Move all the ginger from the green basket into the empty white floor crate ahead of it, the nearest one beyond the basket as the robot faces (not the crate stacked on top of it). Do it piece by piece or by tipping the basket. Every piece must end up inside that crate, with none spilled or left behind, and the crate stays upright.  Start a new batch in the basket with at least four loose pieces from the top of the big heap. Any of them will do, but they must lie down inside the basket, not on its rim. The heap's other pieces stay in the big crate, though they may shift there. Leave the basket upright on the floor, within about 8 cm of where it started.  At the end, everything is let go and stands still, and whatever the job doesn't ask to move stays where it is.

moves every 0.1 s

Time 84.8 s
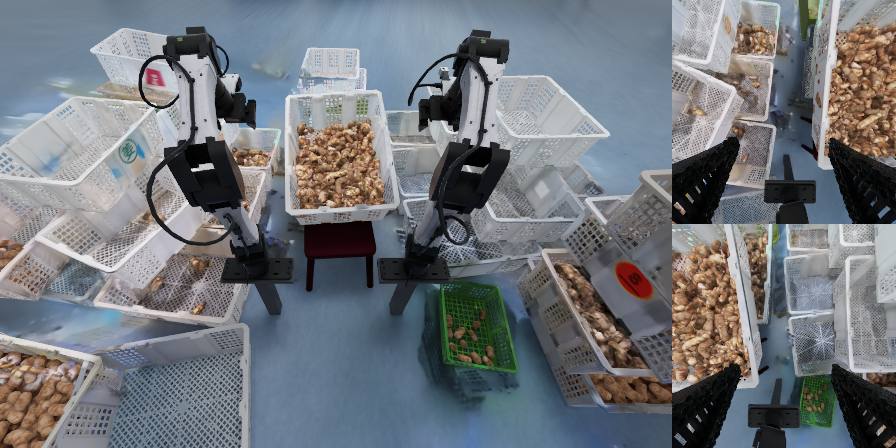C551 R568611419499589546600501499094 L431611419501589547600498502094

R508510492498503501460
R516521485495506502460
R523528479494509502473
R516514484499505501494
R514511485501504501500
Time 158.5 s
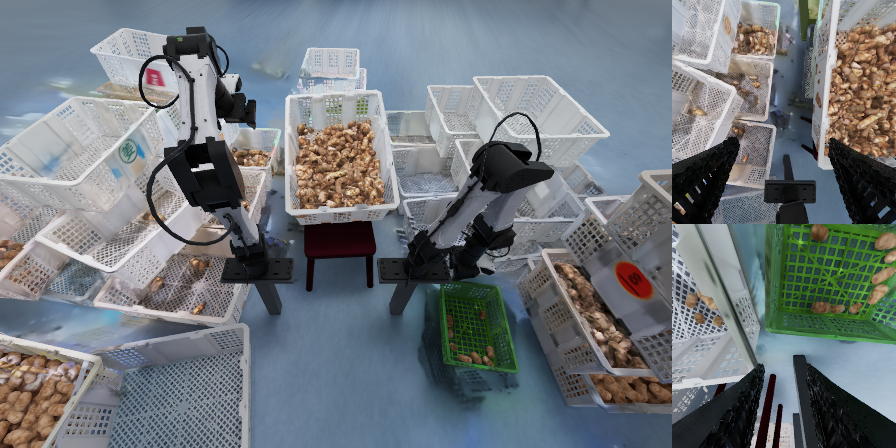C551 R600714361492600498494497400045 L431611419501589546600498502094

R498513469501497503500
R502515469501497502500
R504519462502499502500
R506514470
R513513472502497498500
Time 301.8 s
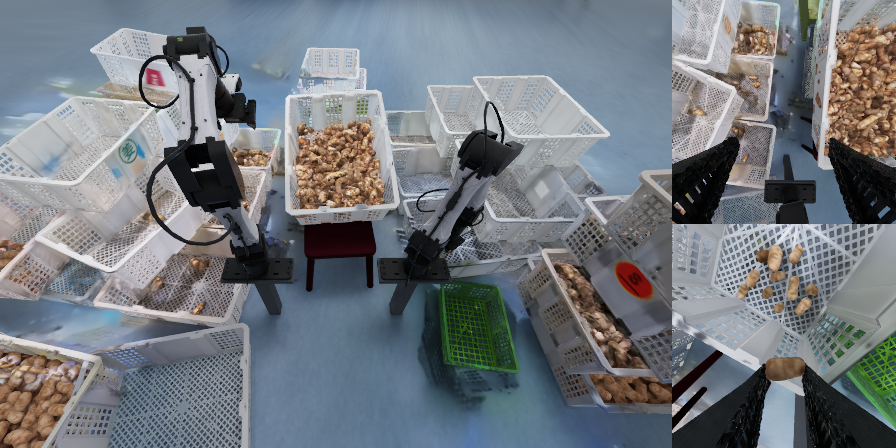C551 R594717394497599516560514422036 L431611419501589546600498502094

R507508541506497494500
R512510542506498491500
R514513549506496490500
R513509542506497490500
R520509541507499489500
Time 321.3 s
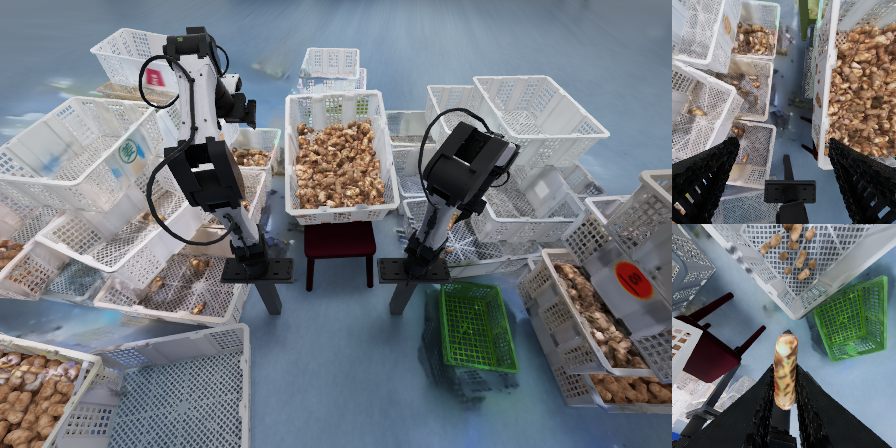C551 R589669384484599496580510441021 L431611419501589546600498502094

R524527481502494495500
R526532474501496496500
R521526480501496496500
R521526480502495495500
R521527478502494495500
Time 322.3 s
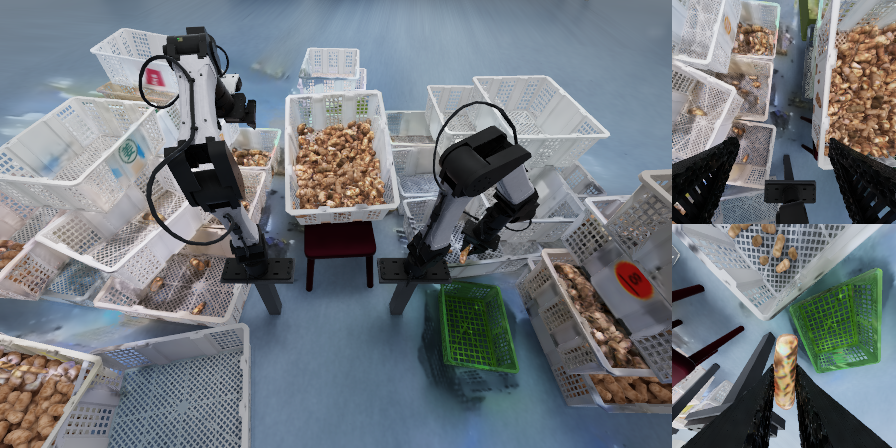C551 R601687367484599498582512444021 L431611419501589546600498502094

R514526476501495496500
R515525477501494495500
R516527474501494494500
R515532467501495495500
R511525474500495495500
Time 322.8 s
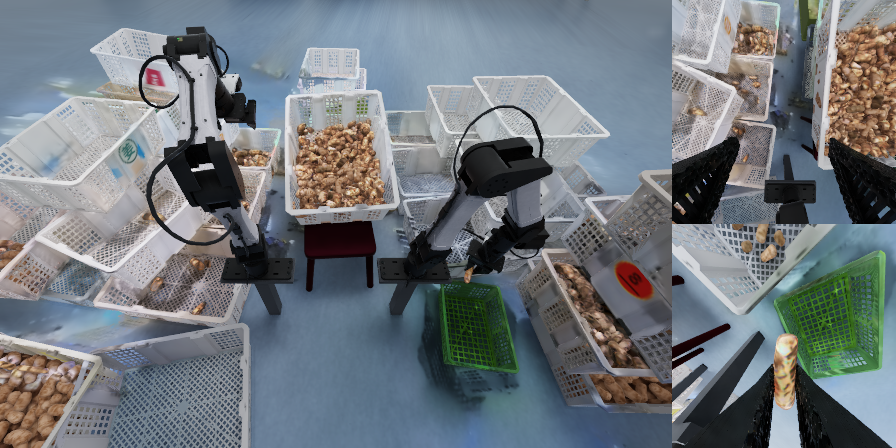C551 R605698355484599500583514446021 L431611419501589546600498502094

R513524475500494494500
R515525473500494493500
R515531467500494494500
R511524474500495495500
R512524474499494494500
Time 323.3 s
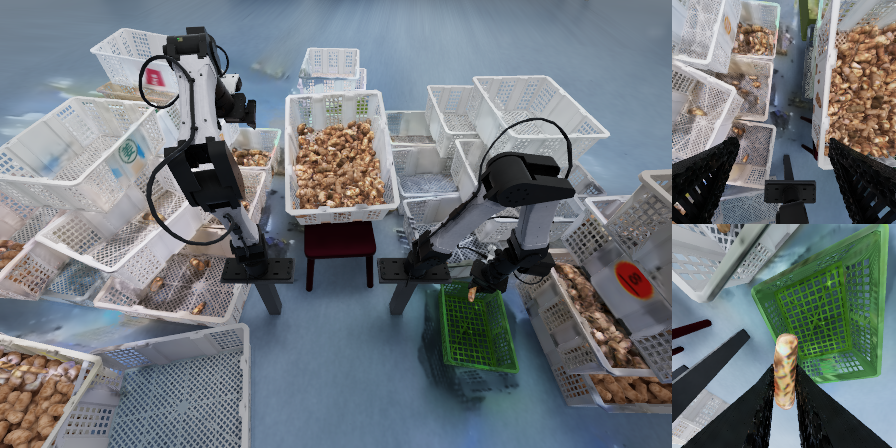C551 R609707346486599502585513449021 L431611419501589546600498502094

R514525473499493493500
R515530467499494493500
R514522473499495493500
R518522472498494492500
R520524470498494491500
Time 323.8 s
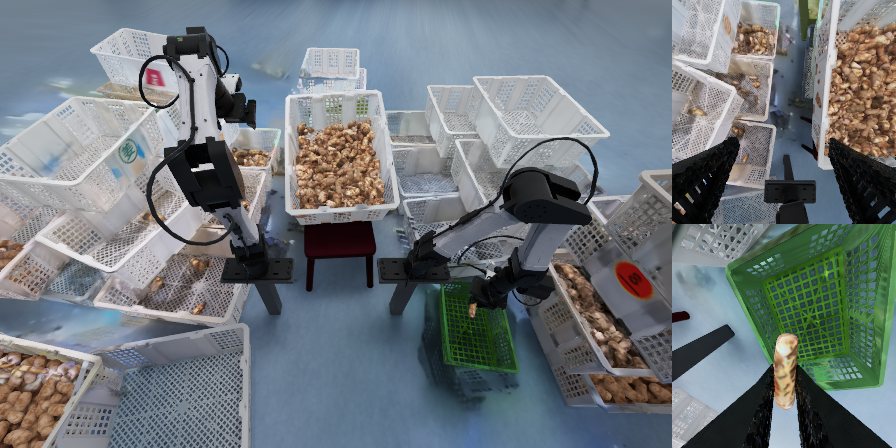C551 R610717337488599503588513453021 L431611419501589546600498502094

R519530465498495492500
R514523472497496493500
R513523474497495492500
R513526473497494492500
R511534469497494493500
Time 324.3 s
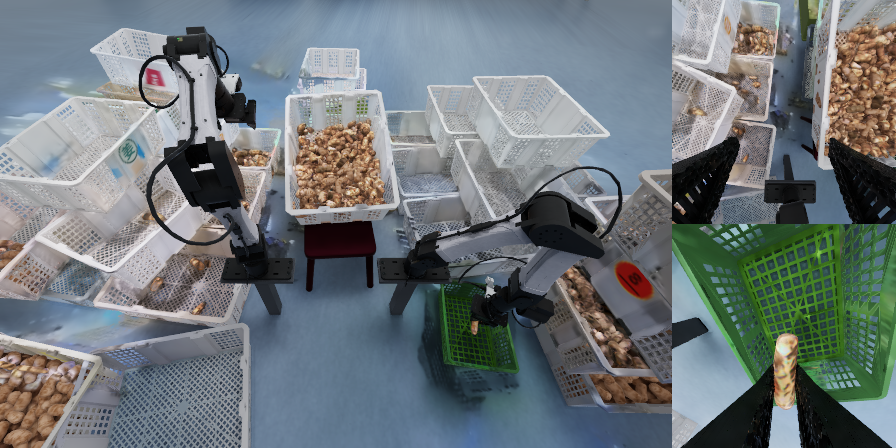C551 R613728328492600504590509457021 L431611419501589546600498502094

R509526474497496494500
R509526478496496494500
R508529479496496493500
R506536478496496494500
R502529480497498495500
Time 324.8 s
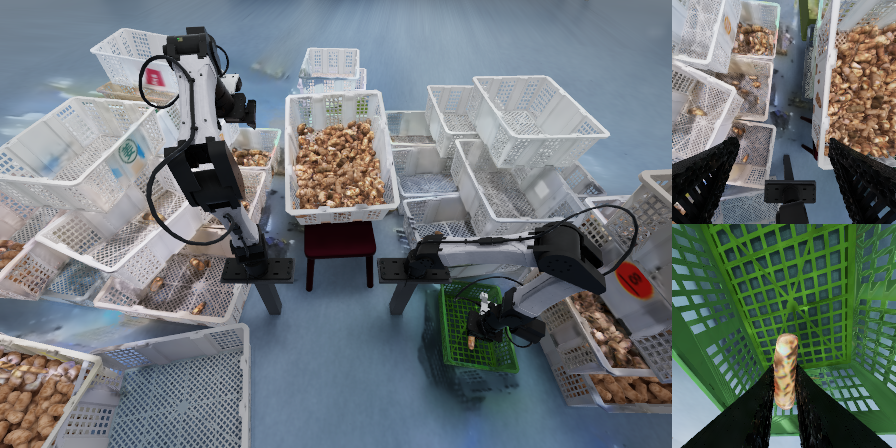C551 R613742320494600503592507461021 L431611419501589546600498502094

R504524484497498495500
R507521488496498495500
R506522491497498495500
R503520493497499497500
R501514493497500497500
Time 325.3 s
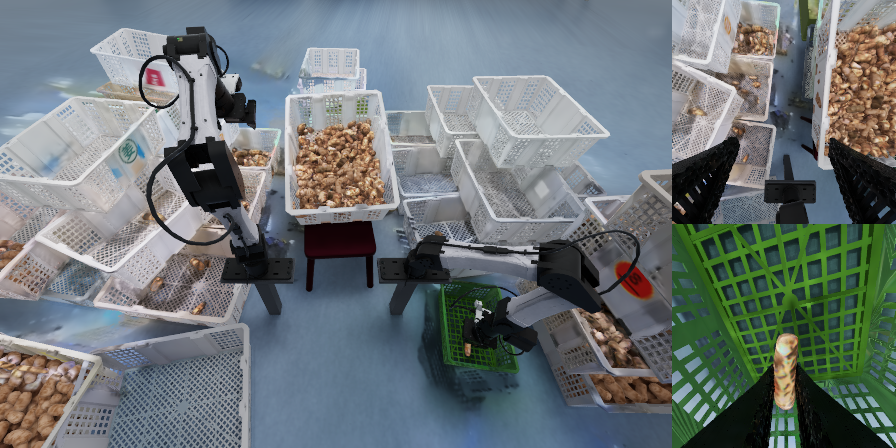C551 R613751318496600502593504463021 L431611419501589546600498502094

R503511493497501497500
R502509494497501497500
R501510495498501498500
R500510495
R500510496
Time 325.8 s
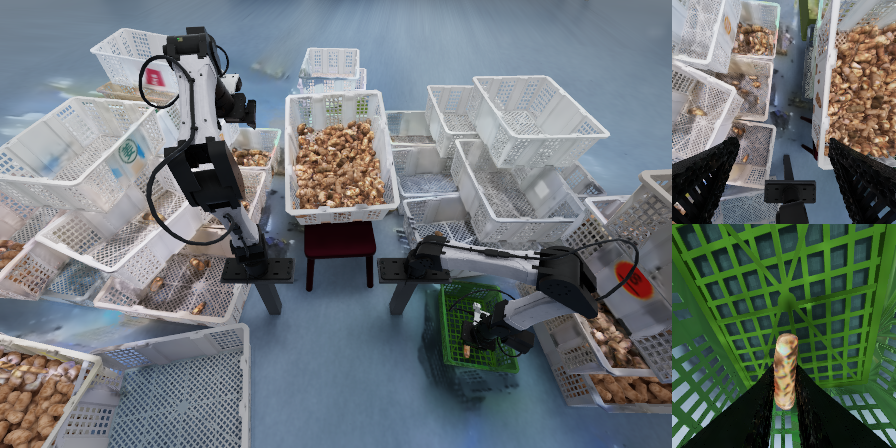C551 R614755317497600502593503463021 L431611419501589546600498502094

R500508496
R499505496
R499502496
R499501496
R500501496
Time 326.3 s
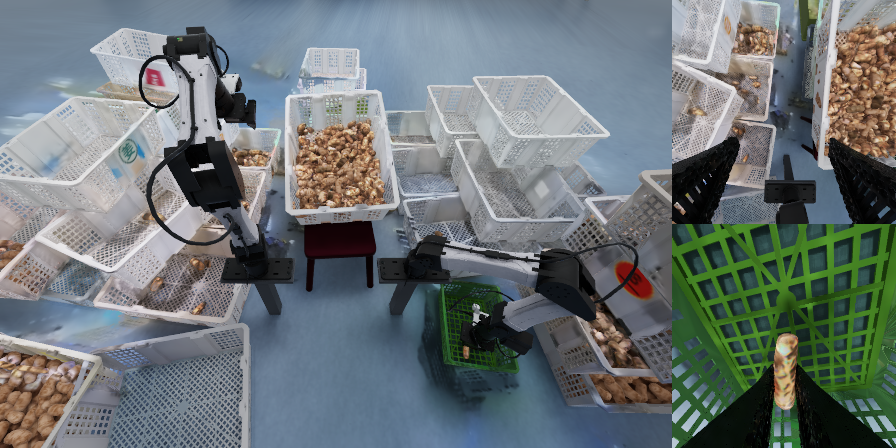C551 R614757317497600502593503463021 L431611419501589546600498502094

R499501497
R498501498
R497501499
R496501501
R496500501
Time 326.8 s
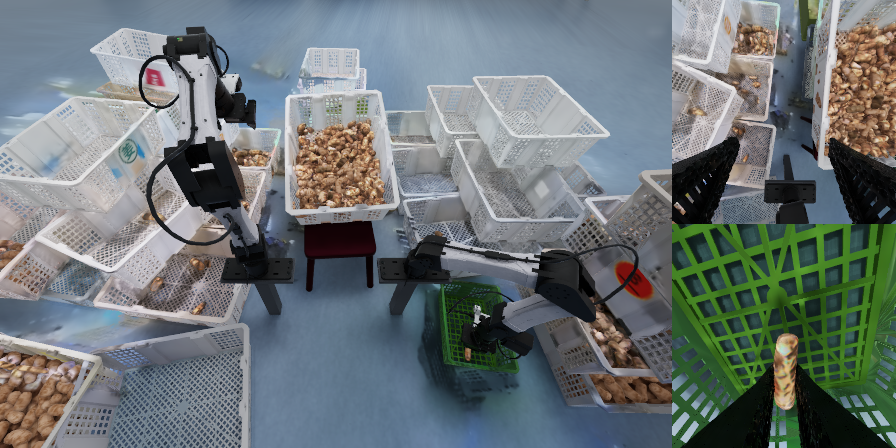C551 R615757315500600500593500462021 L431611419501589546600498502094

R496500501
R497500501
R498500501
hold
hold
hold
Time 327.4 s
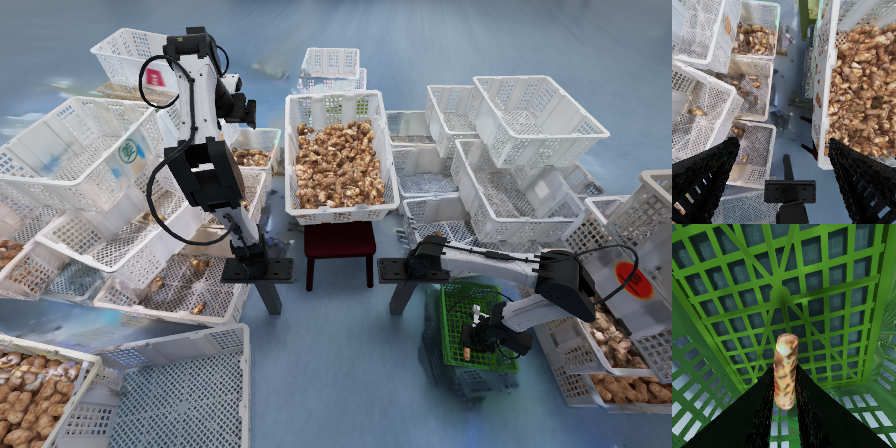C551 R614757316499600500593501462021 L431611419501589546600498502094

R501490501500500500526
R502480501500500500526
R503458507501497501515
R510437511500494501500
R512426520501490502500
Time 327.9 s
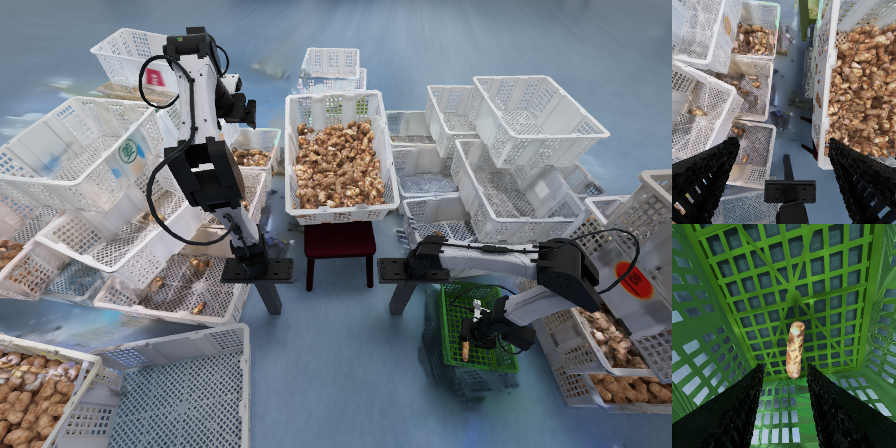C551 R613746318498600500593502464046 L431611419501589546600498502094

R507427532502486505500
R493436546504483509500
R481441552505482512500
R474443555505481513500
R473444555504481513500
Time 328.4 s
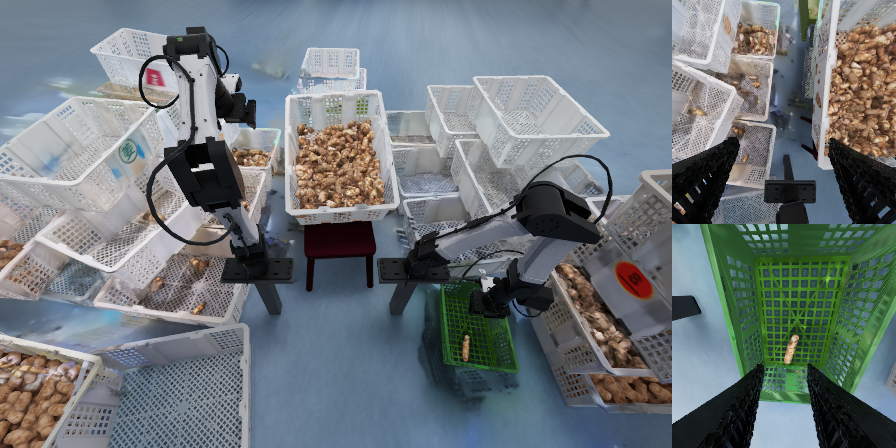C551 R615725332494600501599506485046 L431611419501589546600498502094

R472444555503480512500
R469445555503480512500
R465445554503481511500
R463445553503482511500
R460445552503483510500
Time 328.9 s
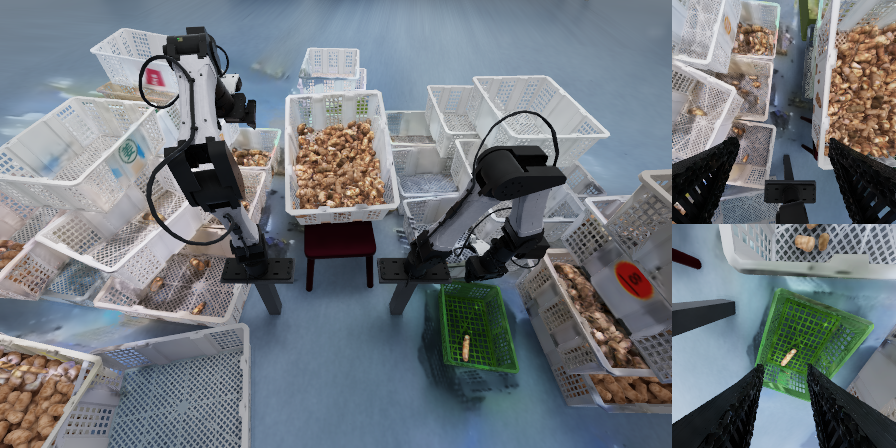C551 R609703355488599498597512520046 L431611419501589546600498502094

R459445552504484509500
R459443551505485508500
R460442550506485506500
R460440548507486505500
R456440545507486505500
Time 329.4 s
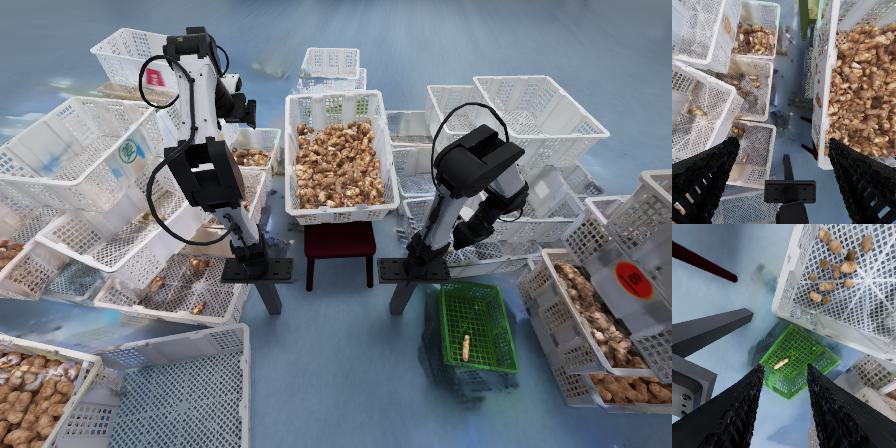C551 R598685375488599499587511547046 L431611419501589546600498502094

R451441541507487506500
R447441538507487507500
R443442534507486508500
R441442530506486508500
R437444526505486508500
